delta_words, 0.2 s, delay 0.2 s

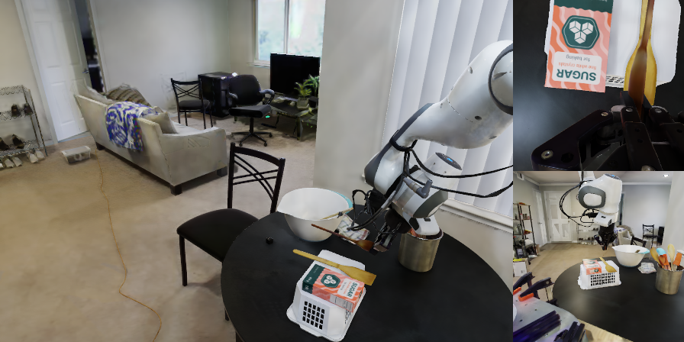R 346 627 813, -31 92 23, 47 -6 88, 8. Camera 904, 0 41 91, 100 1 0

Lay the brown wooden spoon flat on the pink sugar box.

R left 37 down 40 near 27 tipaway 7 ccw 4 tipright 11 close 8
